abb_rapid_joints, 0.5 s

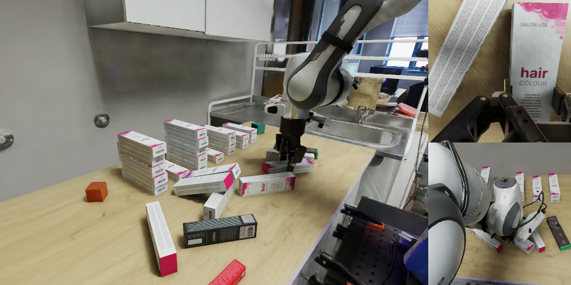R joints 2 0 -17 -154 -1 154 -70, 404 -102 31, 0 0 -100, -82 57 0, 45. Camera 135 569 365, 62 -70 -35, -75 -66 2
MoveAbsJ [2.3,-0.2,-16.9,-153.6,-1.0,154.1,-69.8], vmax, fine, tool0;
g_MoveTo 44.7;

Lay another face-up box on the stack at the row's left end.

MoveAbsJ [5.1,-9.6,-9.2,-139.9,-2.7,130.6,-48.5], vmax, fine, tool0;
g_MoveTo 5.5;
